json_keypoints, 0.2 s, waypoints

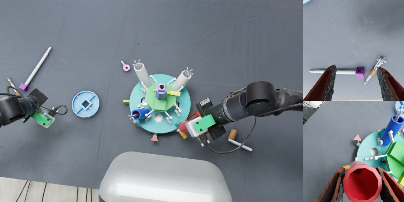R 315 -85 233, -18 55 -82, 83 53 17, 34. L 363 447 99, 33 14 -93, -77 61 -18, 47. Camera 159 23 1027, 26 3 -96, 10 -99 0
{"right": {"points": [336.5, -151.2, 330.4, 292.3, -99.4, 227.9, 337.5, -70.9, 237.2]}, "left": {"points": [323.4, 430.8, 211.1, 337.3, 467.8, 93.0, 388.9, 427.2, 105.2]}}

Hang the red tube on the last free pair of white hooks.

{"right": {"points": [337.5, -149.7, 328.0, 300.9, -93.8, 226.3, 333.0, -71.8, 234.6]}, "left": {"points": [324.9, 442.3, 201.3, 338.3, 484.6, 84.7, 390.2, 441.8, 95.0]}}
